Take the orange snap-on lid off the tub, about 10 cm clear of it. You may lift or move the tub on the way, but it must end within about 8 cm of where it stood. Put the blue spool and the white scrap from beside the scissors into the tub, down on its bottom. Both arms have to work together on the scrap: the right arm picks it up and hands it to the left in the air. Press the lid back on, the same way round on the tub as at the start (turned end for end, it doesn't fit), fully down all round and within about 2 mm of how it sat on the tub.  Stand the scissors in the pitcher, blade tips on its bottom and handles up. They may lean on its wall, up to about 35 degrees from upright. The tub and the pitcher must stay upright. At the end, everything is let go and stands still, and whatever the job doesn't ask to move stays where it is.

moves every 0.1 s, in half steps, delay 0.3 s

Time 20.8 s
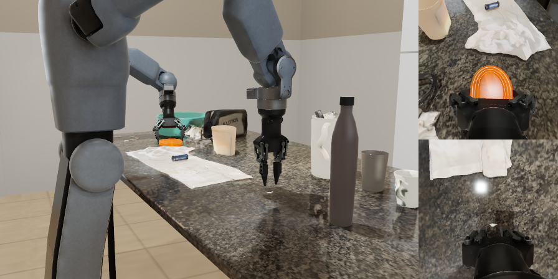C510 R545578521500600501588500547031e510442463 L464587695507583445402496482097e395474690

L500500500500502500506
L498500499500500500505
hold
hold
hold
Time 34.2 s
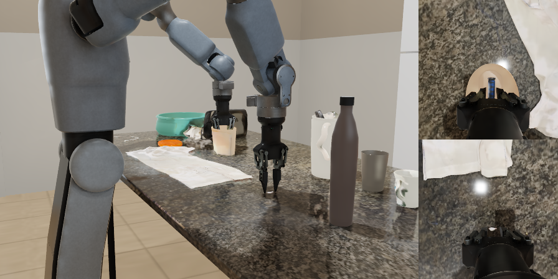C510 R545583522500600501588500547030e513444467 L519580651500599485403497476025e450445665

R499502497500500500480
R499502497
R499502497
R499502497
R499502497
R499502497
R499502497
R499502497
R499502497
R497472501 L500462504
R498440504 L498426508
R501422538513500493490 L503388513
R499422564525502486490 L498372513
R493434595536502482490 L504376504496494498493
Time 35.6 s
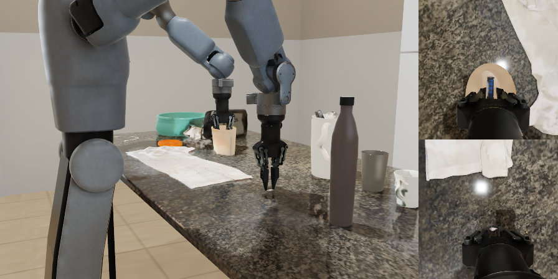C510 R545580522499600501588500547020e512442466 L518575652500599485403496476025e448442665

R491444616542502479490 L508388493491488496493e452466512
R487450619544502479490 L517428462477474493495e456500529
R486452618544500479490 L531460433462462490500
R486452618542500479490 L527480424459458493500
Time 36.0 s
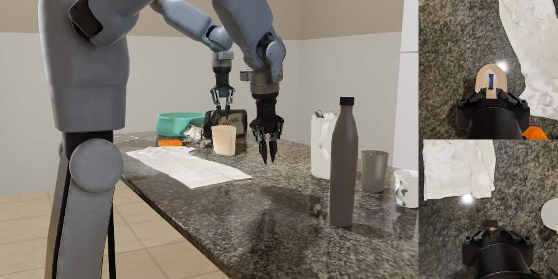C510 R546565537511597521588481543020e504441456 L518551653501599483404496473021e439431665

R484454617541502480490 L526478426460458491500
R484452617543502481490 L527476424460458491500
R483454614543500481490 L524478420457458492500
R483456614541500480490 L522478420458460490500
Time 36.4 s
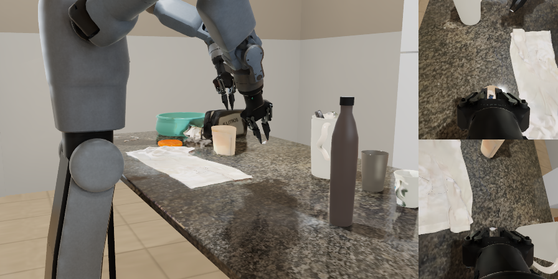C510 R545554562528582550583454531020e502449450 L524542640516590460415492448019e430435672

R483458614541502480490 L522478420460460491500
R483462606538502481490 L520480420461464494500
R484468595533500483490 L515482425463466493500
R490478569523500489490 L510488445474474494500
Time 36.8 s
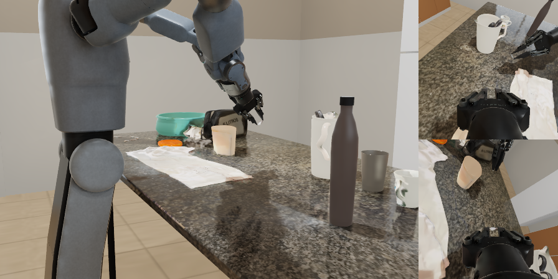C510 R545543587541557572574434511020e508454456 L532537624539573444435479427019e421443680

R495486545517500493490 L500492455481486497500
R500492522509500496490 L501494476491494500500
R499498506 L498500490
R504496502 L498498495
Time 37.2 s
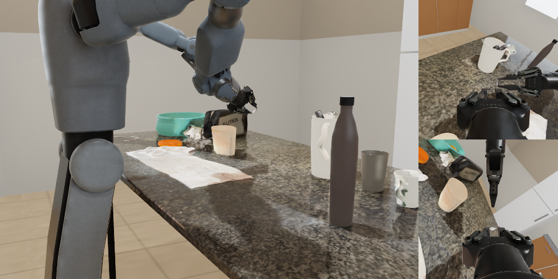C510 R542537604546535582566425494020e518459468 L536533612556557440451464420019e417450684

L498498495
L498498495
hold
hold
hold
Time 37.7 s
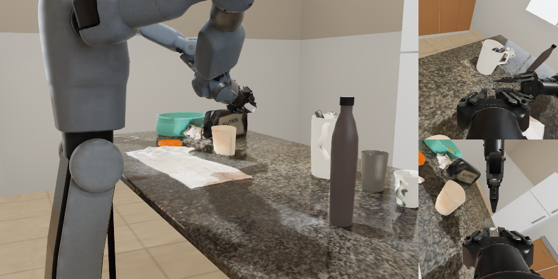C510 R542536605546533582566425493020e519460470 L536533610557556440453462420019e417452684

hold
L512512486
L524524474
L524528474
L522524482
L519520485
L518518487
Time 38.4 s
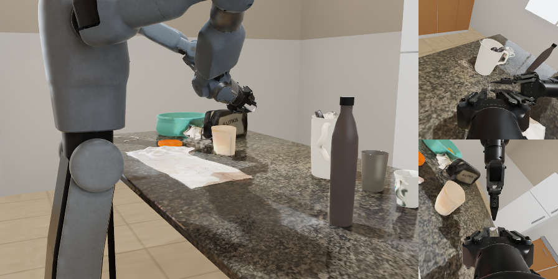C510 R542536605546532582565425493020e519460470 L539536606557556440452463420019e421452683

L512512495
L504504500
L503502504500500500481
L503500504498500499481
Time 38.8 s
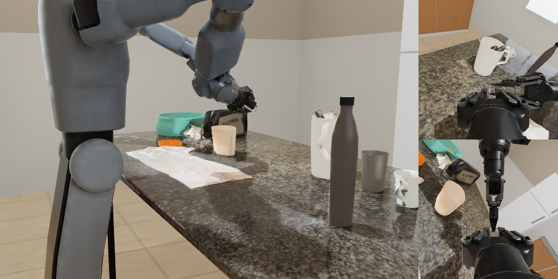C510 R542536605546532582565425493020e519460470 L542539602557556440452462420019e427453681

L501502503500500500491
hold
hold
hold
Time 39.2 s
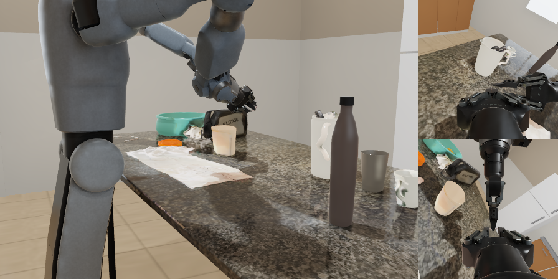C510 R542536606546532582565425493020e519460470 L543540602557556440453463420002e427454681

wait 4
R500500500500500500525
R500500500500500500525
R500500500500500500521
R498500499500500500506 L504500506
L504500506
L504500504
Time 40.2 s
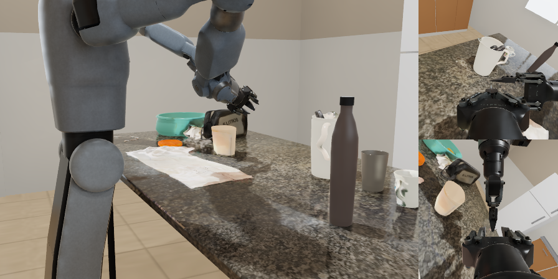C510 R542536606546532582565425493041e519460470 L542540602556556439452462421001e427454681

L503500504
R480486468 L482484522
R462474436 L462468544
R445466417 L457484568515520501499
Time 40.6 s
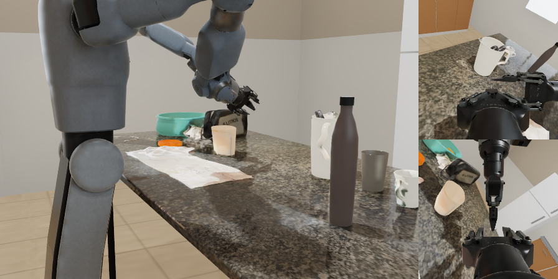C510 R542536606547532582565425493044e518460468 L543540602557556439452462421001e426453682

R437460411 L457512577532540503499
R450466430 L471524597538540504499
R464474455 L472526596538542505499
R484486479 L472528596538542505499
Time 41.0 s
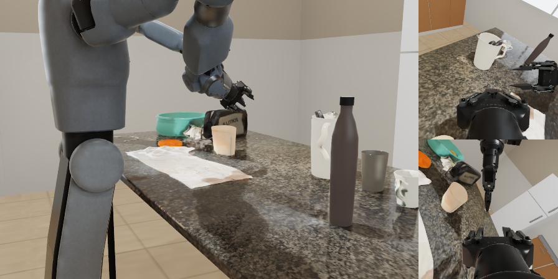C510 R535531591547533582565424493044e508460454 L534538612549561438443468424001e420450683

R494494495 L474526597538542504499
L472528596538542504499
L470528595538542505499
L470526586533540505499
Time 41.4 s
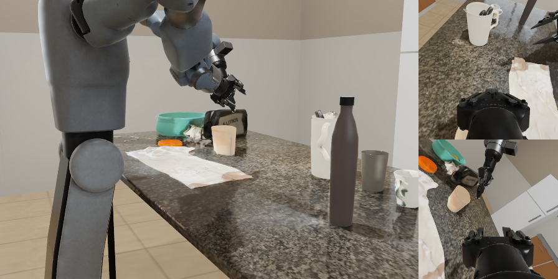C510 R529527583547532582565425493044e494464439 L526545632526580446421485440001e425443679

L474522579531538504499e519494489
L480516557523526503499e509500496
L490512533515518501499
L493506514506510501499
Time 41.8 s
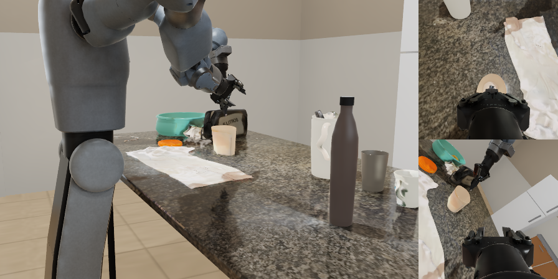C510 R529527583547532582565425493044e494464439 L519551652508593464406495466001e431439674

hold
hold
hold
hold
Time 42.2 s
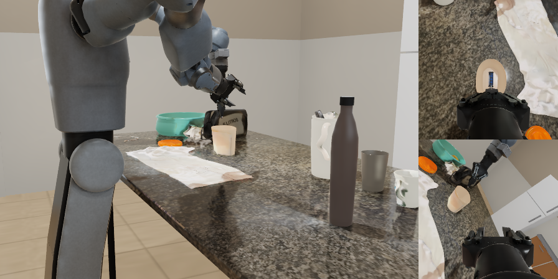C510 R529527583547532582565425493044e494464439 L517553659503596472403496476001e433438673

L507522486515498496499
L513544470530498495499
L505562455525502495499
L504570469517502493499
L504578484511500492499
L506578487509500491499
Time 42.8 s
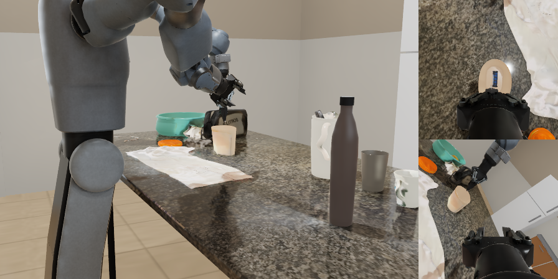C510 R529527583546532582565425493044e494464439 L520558656508599485404504474002e435437671

L504568493505500494499
L501560489504502497499e514540507
L504548496
L505538494
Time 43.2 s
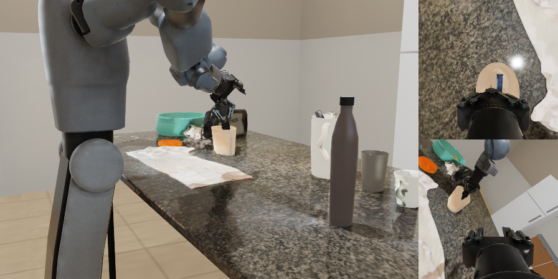C510 R529527583547532582565425493044e494464439 L523572654515599494404513474002e440442671

L507518499501500498514
L504506497498500499508
L502500496498500499505
hold
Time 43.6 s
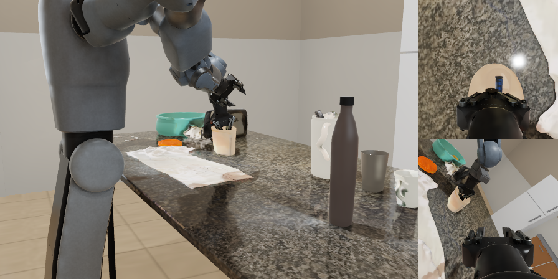C510 R529527583546532582565425493044e494464439 L523581653516599495404514474003e443448671

hold
L500502496
hold
hold
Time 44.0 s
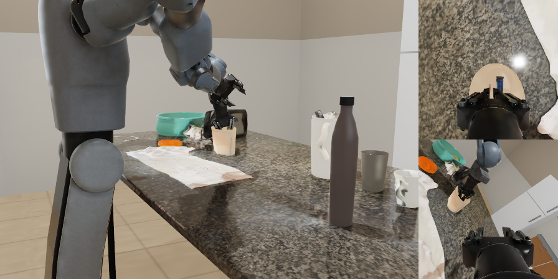C510 R529527583546532582565425493044e494464439 L524581653517598495404515474009e443449672

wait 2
L493466501498500504500
L487434503496500509500
L488396510495502511500
L483382512492502512500
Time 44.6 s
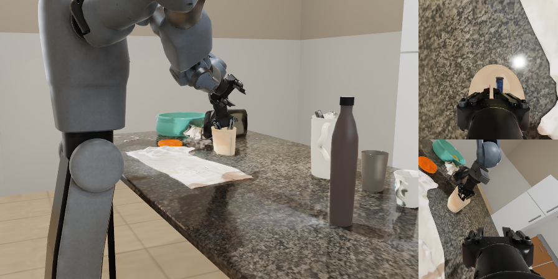C510 R529527583546532582565425493044e494464439 L523581653515599494404514474009e442447671

L462400541496500504500
L438428565
L411472571492502503540
L409498571481506502540e399528550
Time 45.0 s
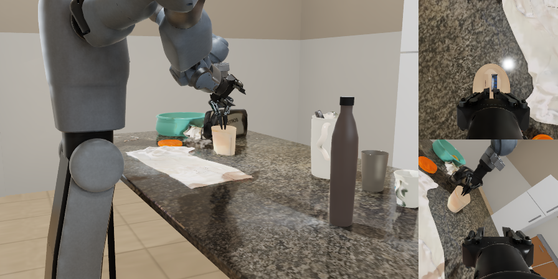C510 R529527583546532582565425493044e494464439 L518561654507599489403504475009e435439672

L403516581479504503540e401546551
L408518581479502503540
L411524579479502503540
L411528583479502501539
